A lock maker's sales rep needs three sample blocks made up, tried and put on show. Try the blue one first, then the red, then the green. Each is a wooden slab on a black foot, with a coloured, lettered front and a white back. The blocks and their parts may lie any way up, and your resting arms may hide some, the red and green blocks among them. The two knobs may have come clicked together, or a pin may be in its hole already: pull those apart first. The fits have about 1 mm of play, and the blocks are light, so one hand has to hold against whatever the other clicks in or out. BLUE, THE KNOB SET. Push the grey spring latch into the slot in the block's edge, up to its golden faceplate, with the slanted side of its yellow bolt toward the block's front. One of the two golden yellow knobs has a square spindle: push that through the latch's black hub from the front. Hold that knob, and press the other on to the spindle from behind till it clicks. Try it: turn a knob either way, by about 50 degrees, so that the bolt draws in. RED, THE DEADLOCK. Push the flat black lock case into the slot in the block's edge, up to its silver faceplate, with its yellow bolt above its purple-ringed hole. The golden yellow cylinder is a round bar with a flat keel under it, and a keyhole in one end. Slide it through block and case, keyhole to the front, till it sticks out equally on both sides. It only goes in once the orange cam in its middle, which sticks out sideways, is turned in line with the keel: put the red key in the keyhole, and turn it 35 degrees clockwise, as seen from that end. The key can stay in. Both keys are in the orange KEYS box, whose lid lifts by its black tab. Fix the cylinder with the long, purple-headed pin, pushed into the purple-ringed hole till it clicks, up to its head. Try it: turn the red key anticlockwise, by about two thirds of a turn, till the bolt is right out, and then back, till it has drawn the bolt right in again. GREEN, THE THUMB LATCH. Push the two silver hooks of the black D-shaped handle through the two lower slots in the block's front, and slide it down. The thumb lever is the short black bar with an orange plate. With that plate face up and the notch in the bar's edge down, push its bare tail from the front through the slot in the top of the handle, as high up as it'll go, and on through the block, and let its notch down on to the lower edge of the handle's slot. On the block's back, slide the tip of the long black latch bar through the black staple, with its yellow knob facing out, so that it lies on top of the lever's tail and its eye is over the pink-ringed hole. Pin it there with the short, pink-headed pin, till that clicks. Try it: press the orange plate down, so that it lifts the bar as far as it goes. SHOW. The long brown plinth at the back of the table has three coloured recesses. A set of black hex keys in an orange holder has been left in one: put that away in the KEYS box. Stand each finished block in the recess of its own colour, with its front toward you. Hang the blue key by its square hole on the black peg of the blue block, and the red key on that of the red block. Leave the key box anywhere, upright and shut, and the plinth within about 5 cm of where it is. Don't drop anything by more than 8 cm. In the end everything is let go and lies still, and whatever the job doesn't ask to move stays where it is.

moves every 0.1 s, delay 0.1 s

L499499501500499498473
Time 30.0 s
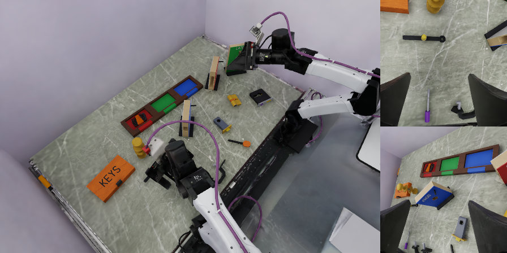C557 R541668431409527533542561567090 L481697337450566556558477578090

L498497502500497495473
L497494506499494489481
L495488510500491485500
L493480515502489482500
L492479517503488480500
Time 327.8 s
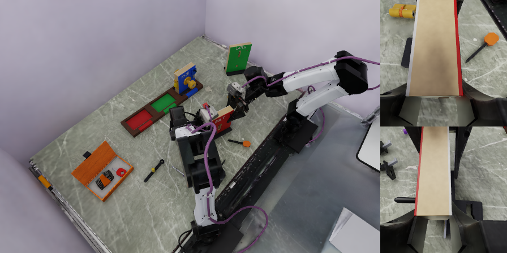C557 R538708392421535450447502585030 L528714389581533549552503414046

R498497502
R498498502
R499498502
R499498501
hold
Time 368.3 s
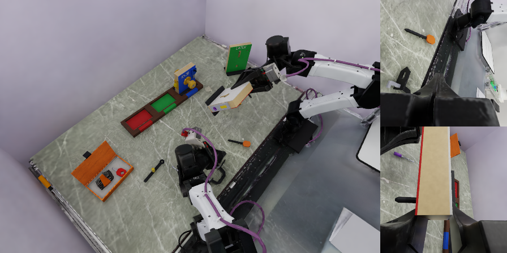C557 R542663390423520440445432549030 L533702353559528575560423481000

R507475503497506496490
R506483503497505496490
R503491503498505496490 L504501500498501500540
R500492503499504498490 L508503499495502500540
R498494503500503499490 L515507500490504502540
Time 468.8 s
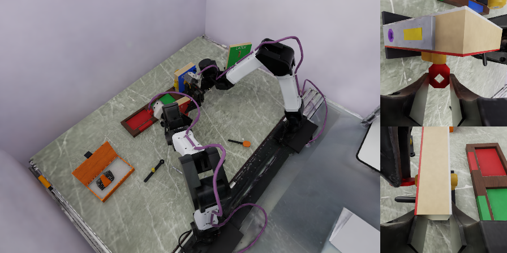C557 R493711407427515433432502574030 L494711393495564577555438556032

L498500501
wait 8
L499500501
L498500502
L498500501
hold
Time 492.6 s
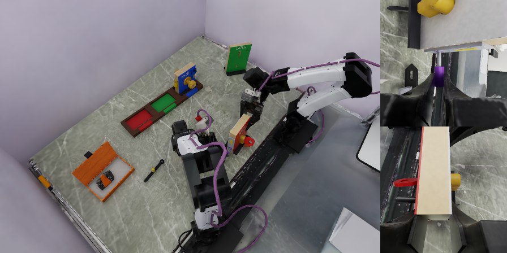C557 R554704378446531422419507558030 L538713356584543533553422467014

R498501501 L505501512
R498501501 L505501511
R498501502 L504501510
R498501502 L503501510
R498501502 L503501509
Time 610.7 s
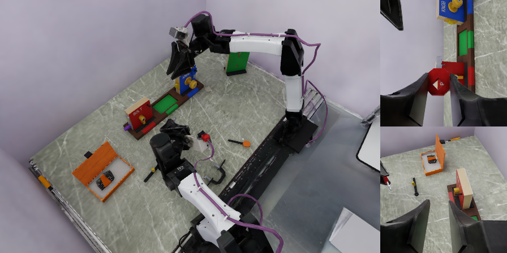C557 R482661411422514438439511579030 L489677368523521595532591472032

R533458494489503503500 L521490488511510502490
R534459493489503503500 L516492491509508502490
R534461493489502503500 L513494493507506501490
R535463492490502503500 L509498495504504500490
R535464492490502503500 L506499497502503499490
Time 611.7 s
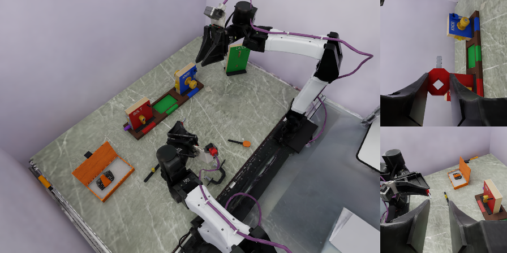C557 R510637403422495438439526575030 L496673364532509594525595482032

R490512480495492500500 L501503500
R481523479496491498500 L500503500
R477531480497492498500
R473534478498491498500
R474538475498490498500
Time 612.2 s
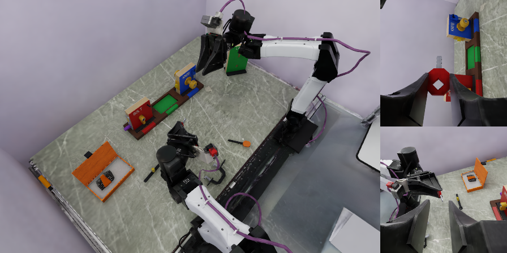C557 R508641394431492428429527565030 L496673363533509594526595482032

R476538474498490499500
R478536474499491499500
R481536472499491500500
R483537471499491500500
R485535473499492500500
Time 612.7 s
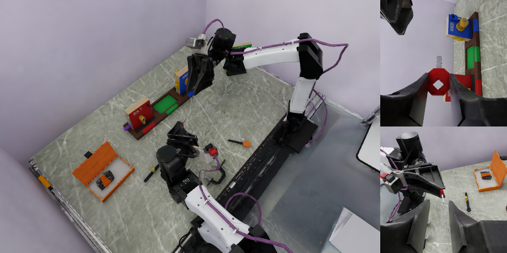C557 R501654383443493418420529553030 L496674364533509594526595482032

R487534475499493499500
R489530479499494499500
R491526482499496499500
R493523485499497499500
R493520488499498499500
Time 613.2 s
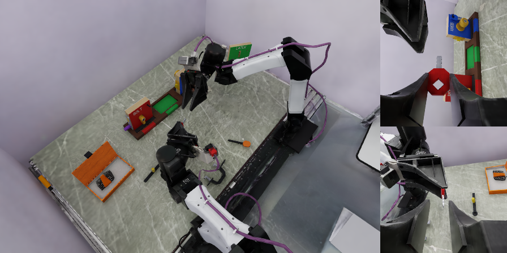C557 R498664374452493412415528544030 L496674364533509594526595482032

R494518490
R493518492499499497500
R494518492498499497500
R493518492498499497500
R493518492498499497500
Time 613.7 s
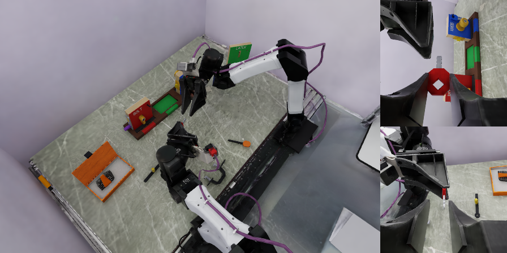C557 R498667371456493410413527541030 L496674364533509594526595482032

R494516492499500497500
R495513494499501497500
R495510496499501497500
R495510498499502497500
R494510499499502497500
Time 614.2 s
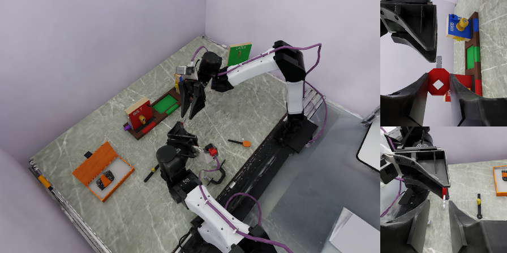C557 R498669369458493410412528539030 L496674364533509594526595482032

R494510499499502497500
R494510499499502497500
R494510499499502497500
R495508499499502498500
R496504500
R497501501
R499499501
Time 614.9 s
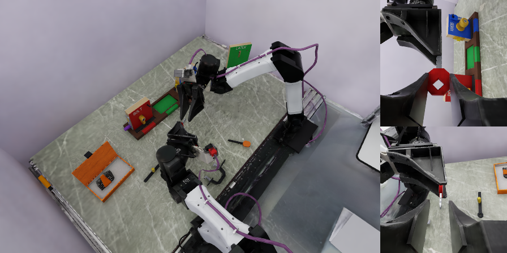C557 R497671368457493410413530539030 L496674364533509594526595482032

hold
hold
hold
hold
hold
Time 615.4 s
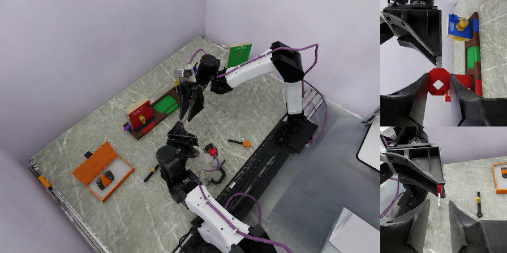C557 R496671369456493410413530540030 L496674364533509594526595482032

R499500497500500500492
R498501494500500500492
R496503487500499499494
R494505484
R493506484
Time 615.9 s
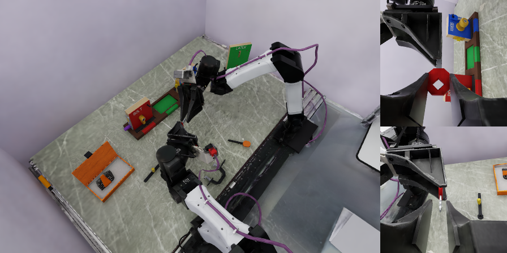C557 R496672366457493410413530539023 L496674364533509594526595482032

R491505487
R491502491
R491499492500501501500
R491498493
R492497492
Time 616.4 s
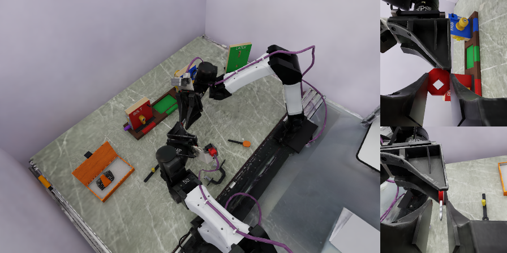C557 R495675362457493410414533539023 L496674363532509594527595481032

R492497490 L502498500
R493496490 L502497500
R494496490 L503497500
R495496490 L503497500
R495496490 L504497500
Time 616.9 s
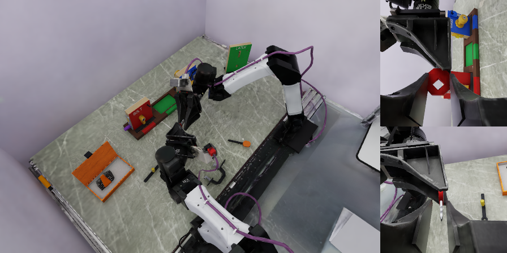C557 R494675362456493411414533540023 L495675363531510595527594481032

R495496490 L504496500
R495496490 L504497500
R496496490 L504497500
R499496492 L503497500
R500498500 L500497500
R499500506 L498498500
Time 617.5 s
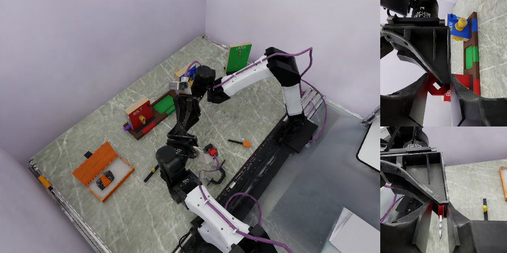C557 R493674357457492410413531538023 L496674363533510594527594481032

R499500506 L499498500
R499500505 L499498500
R500500504 L499498500
R500500503
R500501503
R500501503
R500501503
R500501503
R501501505499499499500
R501502507
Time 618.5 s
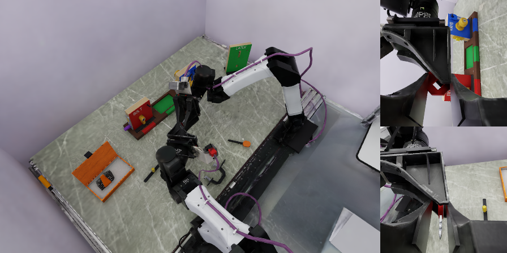C557 R493674357458493410413531538023 L496674363533509594527594481032

R501502507
R501501502
R503499496499497500500
R503499494499497500500
R503499494499497500500
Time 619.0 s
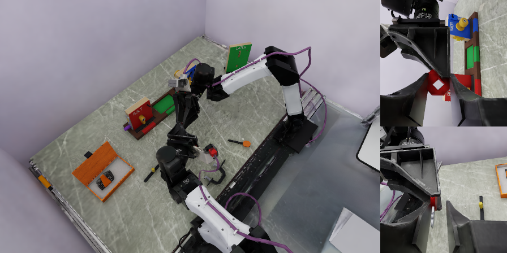C557 R492675361456493410414532539023 L496674363533509594527595482032

R503498494
R503498494
R503499496
R502499497
R501499498
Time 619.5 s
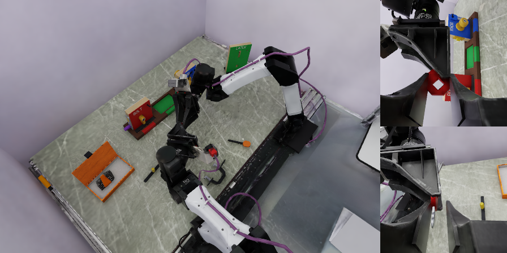C557 R492675361457492410413532538023 L496674363533509594527595482032

R501499498
R500499498
hold
hold
R500499499500500500478
R500499499500500500478
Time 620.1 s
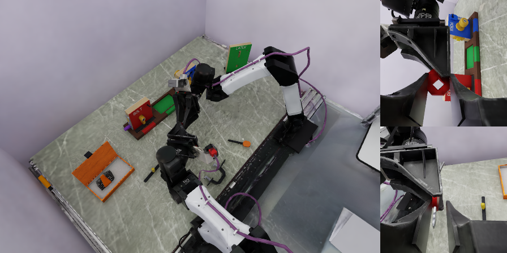C557 R493675361458492410413532537019 L496674363533509594527595481032

R500501499500500500486
hold
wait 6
L500499501501500500517
L500499501501500501517
L500499500501500501516
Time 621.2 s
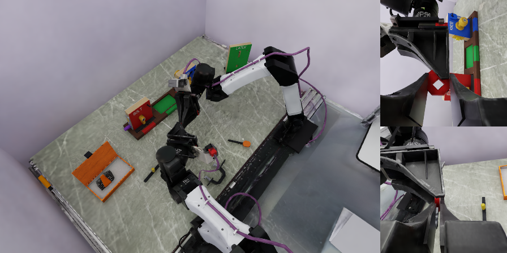C557 R493674360459492409413532537006 L496674363532509594527595482039

hold
R499500503 L501502499
R499500503 L501503499
R499500503 L501503499
R499500503 L501503499
R499500503 L501503499
L501503499
L501503499
L501503499
L500503500
L500504500
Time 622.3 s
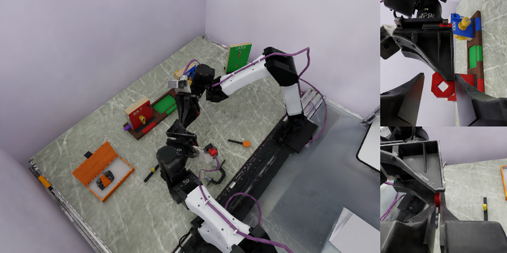C557 R493675359460492409412532536006 L496673363532508594525595483048

L500504500
L500504500
L500504500
L500504500
L500503500
L500503500
L500502497
L500502493
L499500482499500498500
L499498471499500498500
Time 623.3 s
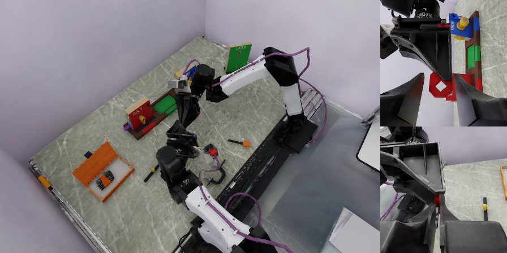C557 R493675359460492409412532536006 L496674363532509594526595482048

R501501499501501502496 L498498468496500494500
R501502497503501503496 L502503472493501489500
R502506497507503507496 L506510484490502482508
R503507497512505512496 L506507494489502478508
R506509499516506515496 L505505499489500476506
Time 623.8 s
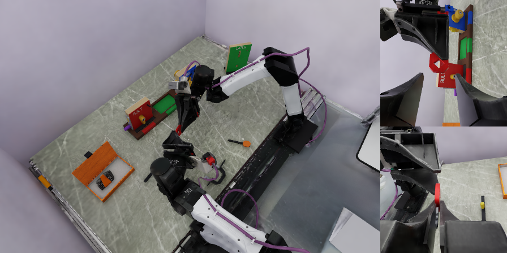C557 R493678360457494410413530539006 L493675353528512595535591478052

R508504499519505519496 L503504500488498475500
R511499498522503522496 L502505500488496474500
R512501497523502522496 L501505500487495474500
R515507498524501521496 L501504500487494475500
R517511498525500519496 L500503501487494475500
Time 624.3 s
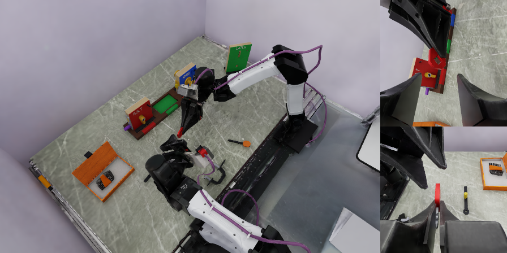C557 R494684361451505413413507550006 L493681353529519594561572467055

R519512500525498518496 L500504500486493475500
R521511500525497518496 L501505499486492475500
R523510500525495518496 L501504499486492476500
R525510500526493518496 L502504498486492476500
R526510500526491517496 L502503498486491476500
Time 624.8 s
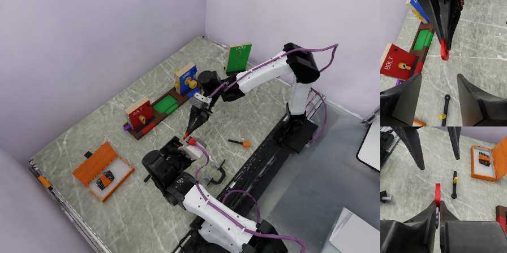C557 R500692363447522418415479549006 L493686353529527592581545462055

R528510500525490516495 L503502498486491476500
R530511500525489515495 L504502498486491476500
R531511500524488515496 L504501498486491477500
R532510500524486514496 L504501497485490477500
R533509500523485514496 L504501497485490477500
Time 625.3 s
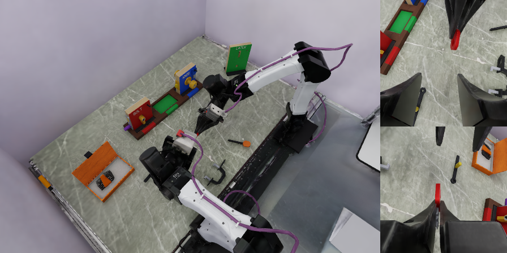C557 R508699366450538423417454532006 L495690352528536589593513465055

R533508499522484513495 L504500497485489477500
R533508498520484511496 L504500497486489478500
R525503496515486509496 L504497498490492484500
R520500495511488507496 L504496498490492484500
R517499494508490506496 L504495498489491484500
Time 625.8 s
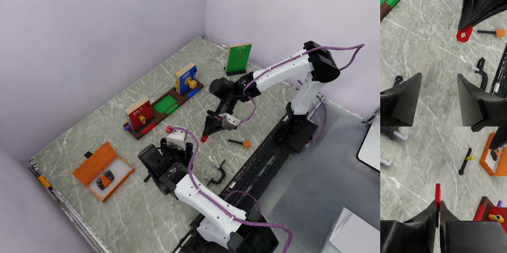C557 R517704368455552428420441508006 L496694350528545585596484476055

R514497493505492504496 L504496498487490481500
R512494493502493503496 L505497498485489480500
R509491492500494503496 L505497497484489480500
R507490492499495503496 L506497497484488480500
R507490492499495503495 L506496496484488481500
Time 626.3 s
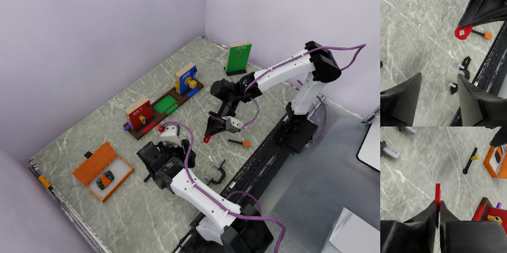C557 R519706368457556429421439500006 L498696348530553579591460492055

R507490492499496503495 L507496496484487481500
R506490492498496502495 L506495496484487481500
R505494493498497501495 L506494497484486481500
R503498495498497500495 L504493498488490486500
R502500497 L502492500493493492500
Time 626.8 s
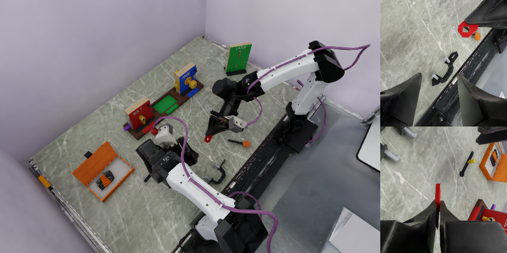C557 R520704367457555428422437498006 L501698346532562571580441515055

R502500497 L500492502498496496500
L499491503
L498491504
L498491504
L498491504
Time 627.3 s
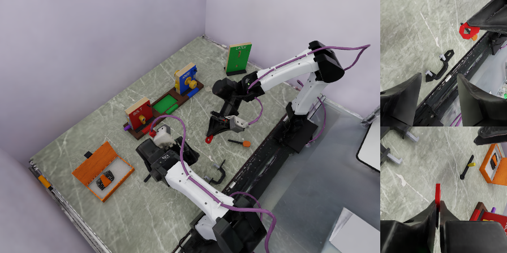C557 R521703366458554427422437498006 L502698345533564570575438522055

L499493503
L500496501
hold
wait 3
L503500499495497495500
L505501497490494490500
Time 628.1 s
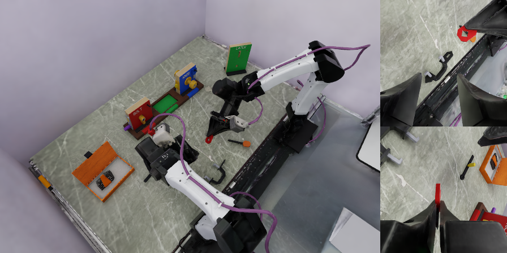C557 R521703366459554427422437498006 L501696346532563570575438522055

L506501495485491486500
L506504494481488484500
L506506492479486483500
L507506491478486483500
L507506492478485483500
